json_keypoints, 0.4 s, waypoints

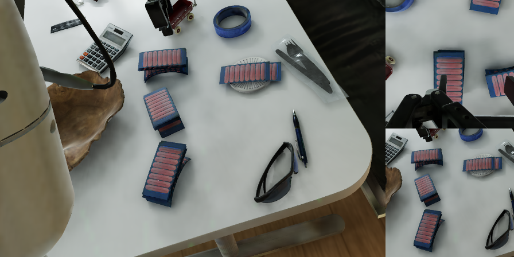R 636 107 166, 0 -2 -100, -98 -21 1, 70. Camera -17 -219 717, 54 31 -78, 18 -95 -25
{"arm": {"points": [636.5, 109.2, 286.1, 679.9, 117.0, 165.7, 592.0, 97.7, 166.5]}}

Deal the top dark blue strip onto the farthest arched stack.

{"arm": {"points": [636.8, 109.2, 284.8, 679.9, 119.2, 164.6, 592.4, 100.0, 165.1]}}
